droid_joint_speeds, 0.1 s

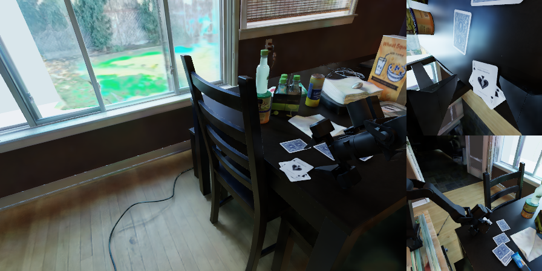R joints -19 105 47 12 -18 73, 420 -89 45, 71 8 -70, -70 -5 -71, 64. Camera 111 418 464, 76 -37 -53, -46 -88 -6

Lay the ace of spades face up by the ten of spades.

[-0.05, -0.09, -0.10, -0.01, -0.03, -0.04, 0.28]
